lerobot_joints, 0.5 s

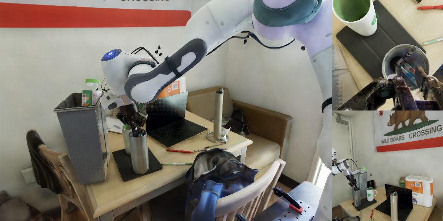R joints -10 33 44 -100 -53 119 -75, 636 242 229, 26 -27 -93, -76 -65 -2, 25. Camera -58 507 586, 80 -48 -36, -52 -85 -3
{"j1.pos": -10.2, "j2.pos": 32.6, "j3.pos": 44.0, "j4.pos": -100.1, "j5.pos": -52.6, "j6.pos": 119.4, "j7.pos": -74.8, "grip.pos": 28}

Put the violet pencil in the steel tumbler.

{"j1.pos": -11.1, "j2.pos": 30.6, "j3.pos": 45.2, "j4.pos": -99.4, "j5.pos": -50.4, "j6.pos": 117.4, "j7.pos": -76.6, "grip.pos": 27}
